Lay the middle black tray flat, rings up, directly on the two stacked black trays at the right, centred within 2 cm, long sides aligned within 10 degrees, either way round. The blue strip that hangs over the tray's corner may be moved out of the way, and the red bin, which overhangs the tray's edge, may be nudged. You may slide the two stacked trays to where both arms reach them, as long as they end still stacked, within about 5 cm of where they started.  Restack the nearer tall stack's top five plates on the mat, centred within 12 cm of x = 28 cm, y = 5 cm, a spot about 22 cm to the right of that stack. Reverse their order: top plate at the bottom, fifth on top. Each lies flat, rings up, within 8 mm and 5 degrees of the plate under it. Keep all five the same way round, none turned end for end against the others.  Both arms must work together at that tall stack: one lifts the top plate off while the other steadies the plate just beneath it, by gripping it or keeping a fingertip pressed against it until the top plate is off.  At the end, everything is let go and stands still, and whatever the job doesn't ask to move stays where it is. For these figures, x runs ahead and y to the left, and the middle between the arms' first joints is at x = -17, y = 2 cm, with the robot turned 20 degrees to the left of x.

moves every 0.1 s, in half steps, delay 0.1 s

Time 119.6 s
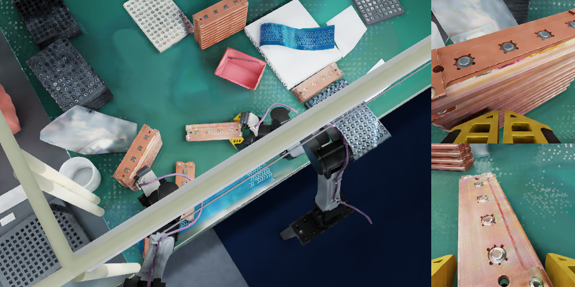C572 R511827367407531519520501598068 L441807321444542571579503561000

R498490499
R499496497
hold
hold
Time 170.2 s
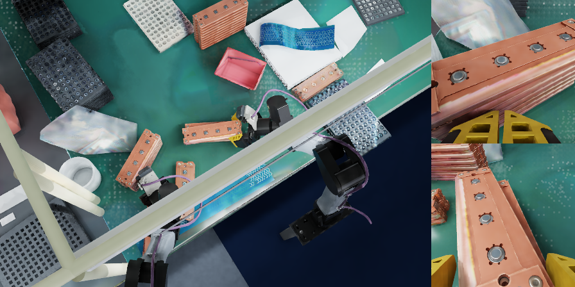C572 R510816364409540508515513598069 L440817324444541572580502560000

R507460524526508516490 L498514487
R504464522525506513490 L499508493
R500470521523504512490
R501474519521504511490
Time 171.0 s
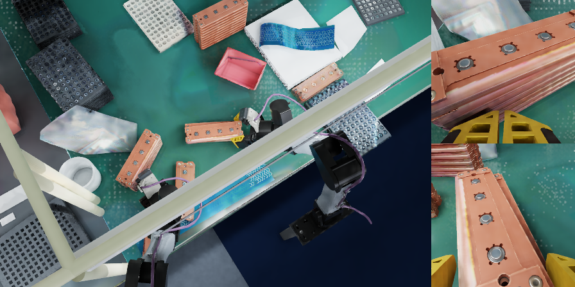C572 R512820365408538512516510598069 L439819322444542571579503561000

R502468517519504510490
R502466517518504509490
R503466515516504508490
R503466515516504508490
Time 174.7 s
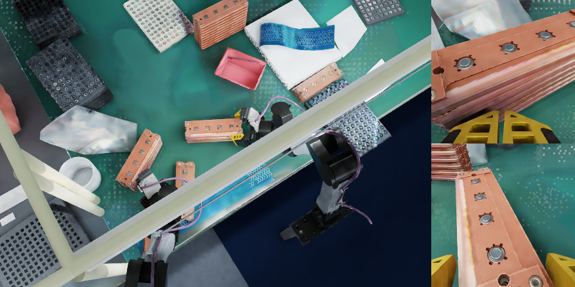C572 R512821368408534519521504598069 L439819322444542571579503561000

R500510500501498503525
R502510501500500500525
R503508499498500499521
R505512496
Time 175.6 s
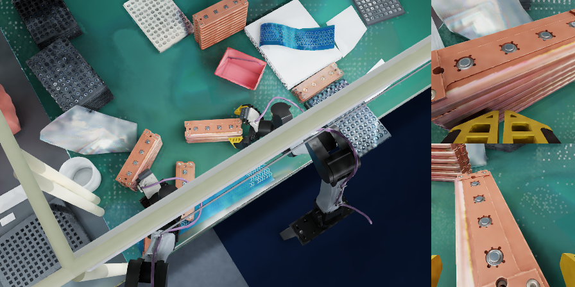C572 R511821368408533519521503598092 L439819322444542571579503561000

R480424496500492500500
R457420495502486501500
R442420490500482500500
R431426481502476501500
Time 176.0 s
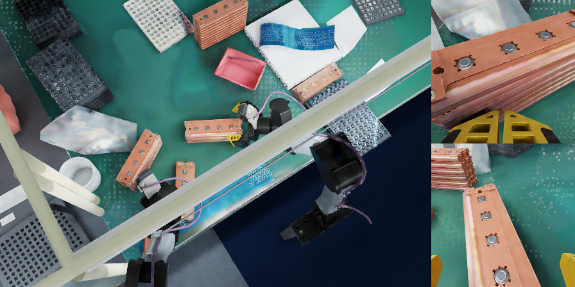C572 R508813368407533516518504598092 L439819322444542571579503561000

R427434479502474501500
R421440478503470499500
R443458483501478498500
R439478486499474497500
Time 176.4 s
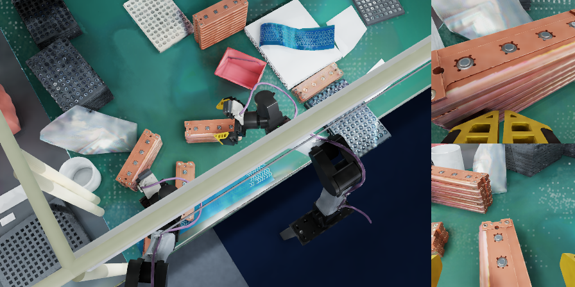C572 R496803366405531506506500600092 L439819322444542571579503561000

R435496486496472495500
R417494485498466495500
R440492484499472497500
R440490484503470499500
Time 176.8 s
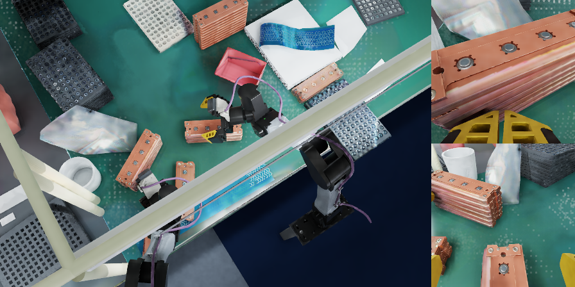C572 R484801365405532494493500600092 L439819322444542571579503561000

R437496487503468499500
R421496492503464499500
R415498482503462499500
R416498478503460499500
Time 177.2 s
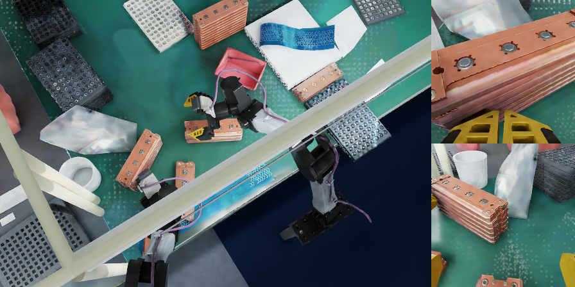C572 R473800365407531482479496598092 L439819322444542571579503561000

R421500478501460498500
R423504479502460496500
R425508474500460496500
R430512470498460495500
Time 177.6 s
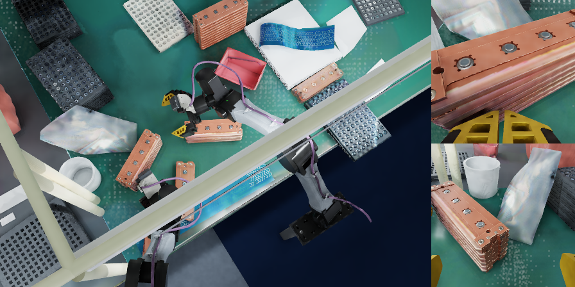C572 R457799365411530467463489592092 L439819322444542571579503561000

R443524454494464490500
R462532444490470488500
R477536440487474486500
R486528450487480486500
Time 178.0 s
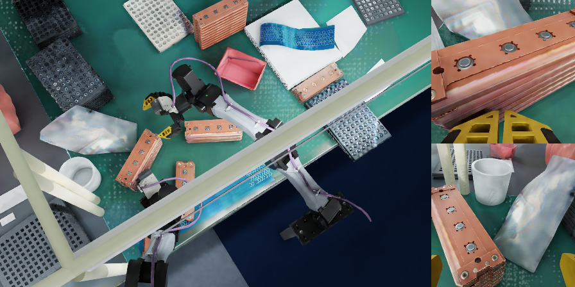C572 R445801361417532455449487585092 L439819322444542571579503561000

R492522460488484489500 L497500501
R499520463490488490500 L495500502
R501518464489490492500 L494500503
R499514468490490493500 L494500503
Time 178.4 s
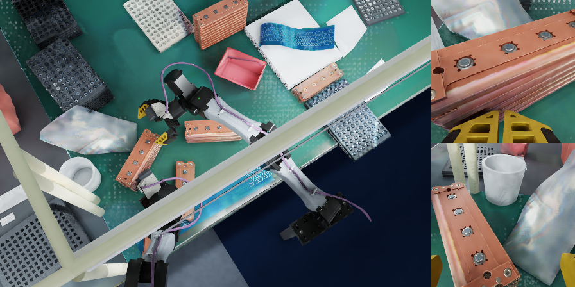C572 R442805357420533449444490582092 L439819322444542571579503561000

R498514470489490494500 L494500503
R499516472489490494500 L493498505
R501516473489492494500 L493498505
R499510472491492495500 L494498506
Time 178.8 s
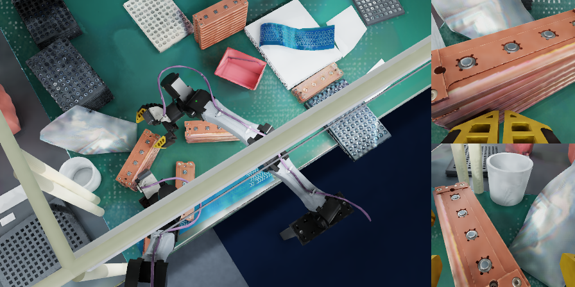C572 R441807354422534447442492581092 L439819321443542570579503562000

R501506476493492496500 L499496506
R503506481493494496500 L502494508
R505504487493494496500 L502494508
R507504488493494496500 L502494508
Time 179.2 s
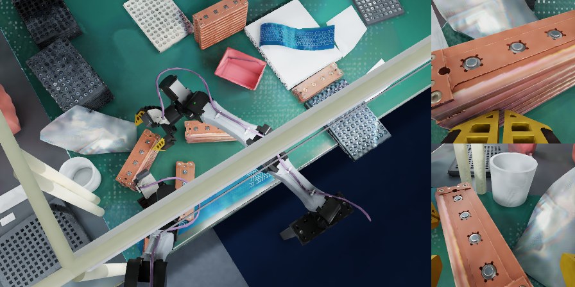C572 R440807352423534446441492580092 L438820321442543570578504562000

R507504488493494496500 L502494508
R507504488493496496500 L503494506
R506504489493496496500 L503494506
R505502491495496497500 L502494505
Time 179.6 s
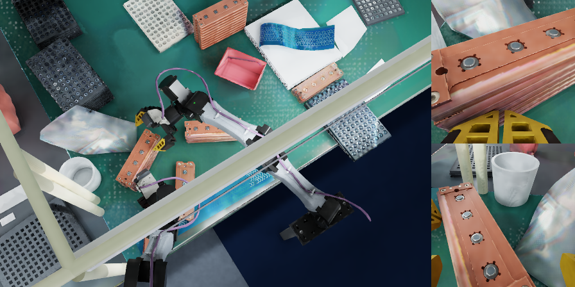C572 R441807352424534445440494580092 L438820322443543570579504561000

R504502493 L502494505
R502502496 L502494505
L500494504
L501496503
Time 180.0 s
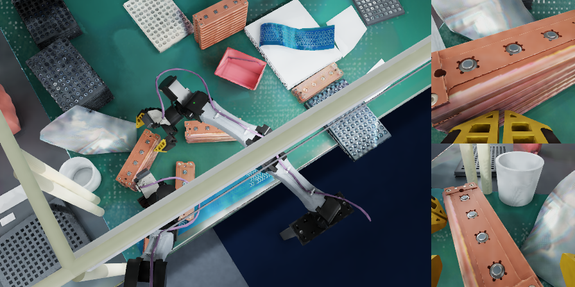C572 R441808351425534443439496579092 L438819322444543571579503561000

hold
hold
hold
hold
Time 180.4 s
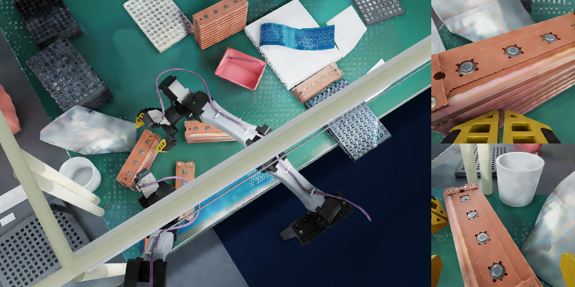C572 R441808351425533443439496579092 L438819322444542571579503561000

hold
R497510501498502499500
R497520501499502497500
R496526500497502496500
R497526501
R497530501496502495500
R499530502
R499530502497502496500
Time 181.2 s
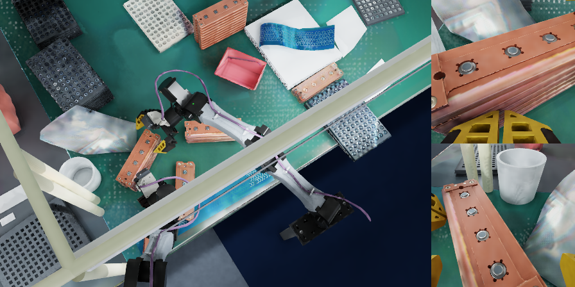C572 R441810350425534443438497579092 L438819322444542571579503561000

R499532502497502494500
R499534502497502494500
R499530502497502494500
R499514502
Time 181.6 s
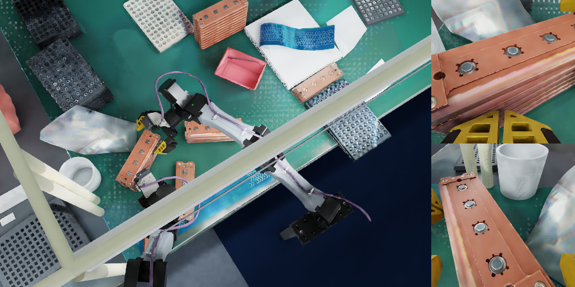C572 R441814350426534442438499579092 L438819322444542571579503561000

hold
R499496502
R499496502
R501496503
R501496503
R501496503
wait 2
R501498503
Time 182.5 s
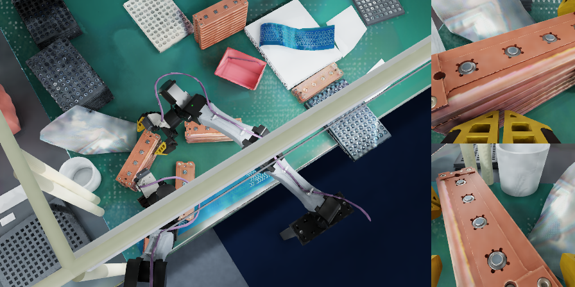C572 R441815350426535442438500579092 L438819322444542571579503561000

R501498503
hold
R501498503502502501475 L497500501
R499498502502500501475 L495498502
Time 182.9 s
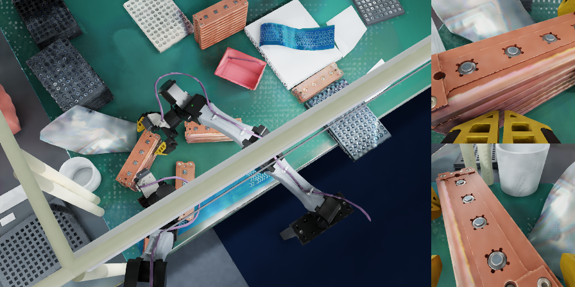C572 R441815350426535442438501579087 L438819322444542571579503561000

R499496502502500501461 L496498503
R503496499498500499471 L496498503
R501496498498500499472 L495500502
R503496499498500499472 L496500500
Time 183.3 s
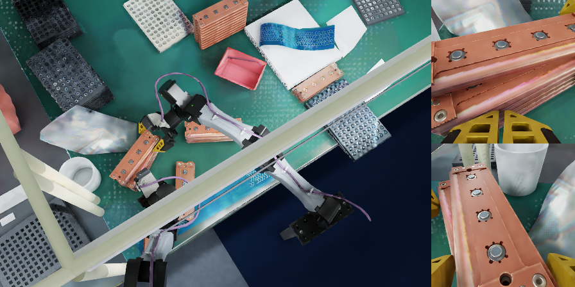C572 R441815351426535443439500579070 L438819322444542571579503561000

R501480498502500501472 L496500500
R501464498503500504490 L495500502
R503436499507500508490 L495500502
R501406498510500515490 L495500502
R525394504509508516490
R548382507510514519490
R547386514510514524490
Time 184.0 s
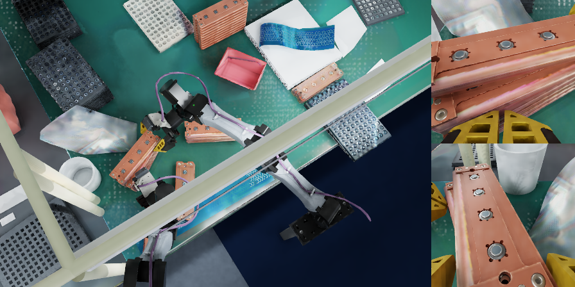C572 R444813349426538445441503581069 L437818323443542571579502562000

R546392533515520531490 L503504499
R553416549514526530490
R572442547509532521490
R547444543511524522490
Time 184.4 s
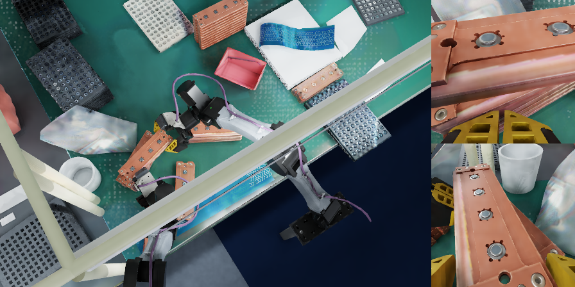C572 R455807350420538453450504587069 L437818323443542571579503561000

R546436542515524524490 L500502500
R548430541515526526490
R568434538513530523490
R549430540513524523490
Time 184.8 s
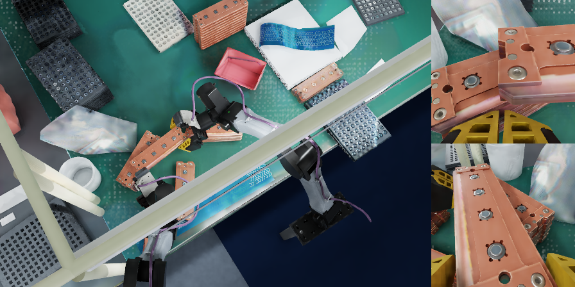C572 R466808353415539464464507593069 L437819323444542571579503561000

R546430545516524522490
R552436543516526522490
R571446537513530518490
R553444537515524519490
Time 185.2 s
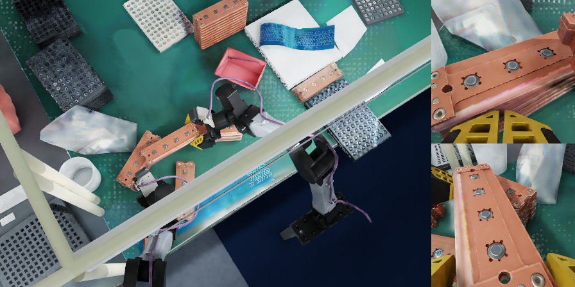C572 R477807356411539476477508597069 L437819323444542571579503561000

R553440542517524520490 L510500494
R554440542517526518490 L522500489
R572448540516530517490 L533500484
R555446538517524516490 L529500484
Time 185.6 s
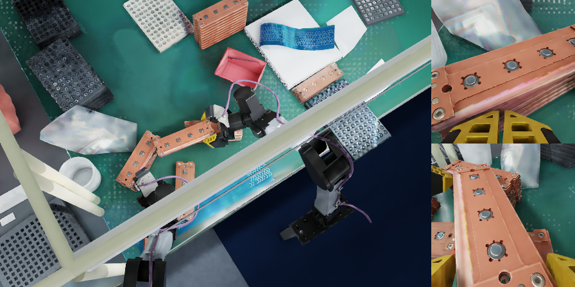C572 R489807359409540488491510599069 L438819323444542571580503561000

R554452540518524517490 L528494477
R556458539517524516490 L523486469500492500500
R570468539516528513490 L525480466500492500500
R550462538518522514490 L518478466499492502500
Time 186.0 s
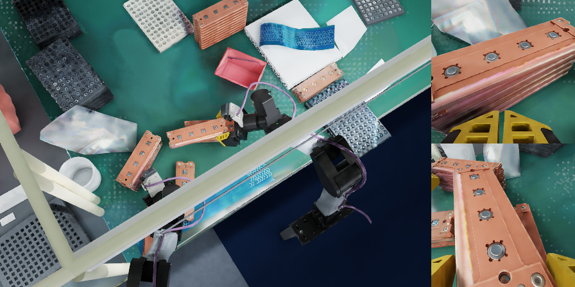C572 R500808362409541500505512599069 L444819323446542573581502558000

R538468536521518516490 L513468466501490503500
R526474532521514516490 L509466466499490502500
R528482528522514514490 L511462467499490502500
R526478532522514514490 L509462471499492502500
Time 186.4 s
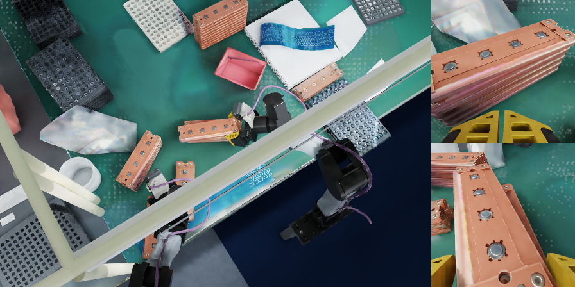C572 R509813364410542509516514598069 L447816321446543573581502558000

R517468532524510515490 L504466475502490501500
R506464531524506515490 L500472479502490501500
R498464529526502516490 L498474483502492501500
R496470525524502515490 L499472486504492502500
